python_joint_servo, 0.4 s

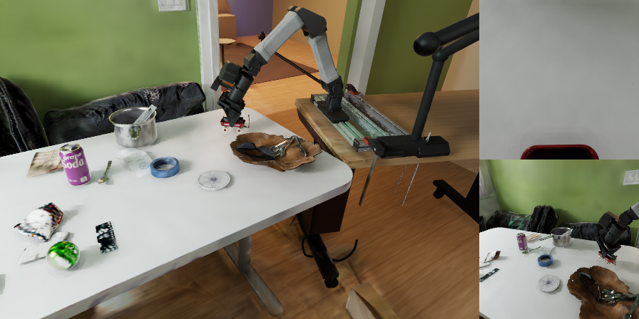R joints 7 117 74 -20 11 20, 431 33 51, 46 -13 -88, -28 -96 0, 46. Camera 566 1168 566, -12 -85 -52, -99 14 0
arm.servo_j([0.115, 2.039, 1.284, -0.346, 0.184, 0.353])
arm.gripper.move(0.046)

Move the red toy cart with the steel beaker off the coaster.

arm.servo_j([0.107, 2.067, 1.274, -0.306, 0.162, 0.335])
arm.gripper.move(0.002)
